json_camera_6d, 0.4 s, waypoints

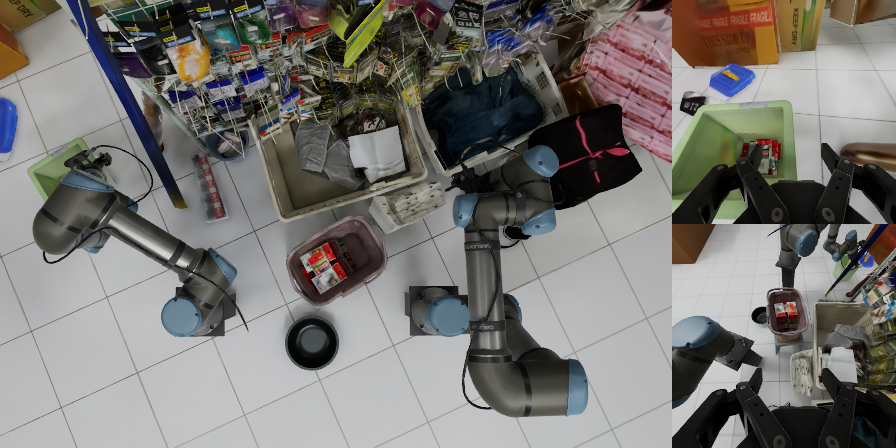R 324 -50 1413, -48 30 83, -39 -91 10, 88. L -905 -233 1906, -40 -45 80, 84 -54 11, 88. Camera 2106, 0 -9 -100
{"right": {"position": [0.324, -0.050, 1.413], "rotation": [-0.787, 0.275, -0.552, -0.391, -0.915, 0.101], "gripper": 0.088}, "left": {"position": [-0.905, -0.233, 1.906], "rotation": [-0.377, -0.711, -0.593, 0.837, -0.537, 0.111], "gripper": 0.088}}

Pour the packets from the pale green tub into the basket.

{"right": {"position": [0.324, -0.050, 1.414], "rotation": [-0.787, 0.276, -0.552, -0.391, -0.915, 0.100], "gripper": 0.088}, "left": {"position": [-0.906, -0.231, 1.913], "rotation": [-0.378, -0.710, -0.594, 0.835, -0.538, 0.112], "gripper": 0.088}}
